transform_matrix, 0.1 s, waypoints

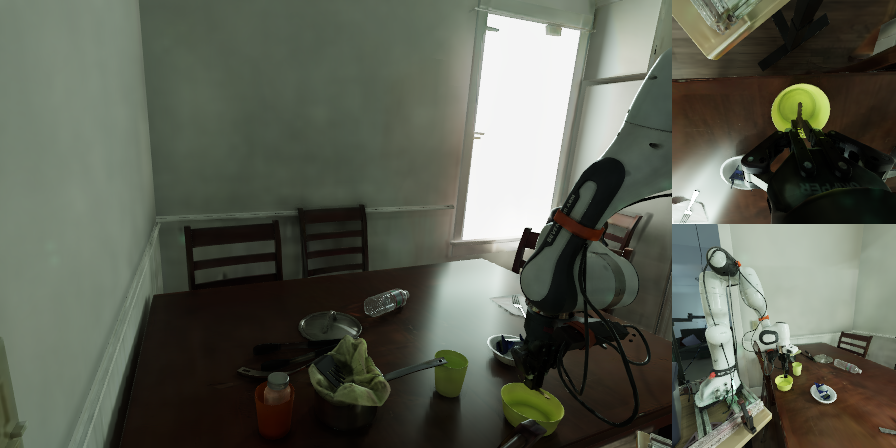R 276 -226 88, 2 -3 -100, 54 84 -2, 15. Camera 195 587 575, 59 -77 -23, -79 -62 4
matrix: -0.840 0.542 0.017 0.276 0.542 0.840 -0.030 -0.226 -0.031 -0.016 -0.999 0.088; gripper: 0.015

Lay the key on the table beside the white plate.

matrix: -0.838 0.545 0.014 0.278 0.545 0.838 -0.030 -0.227 -0.028 -0.017 -0.999 0.092; gripper: 0.000
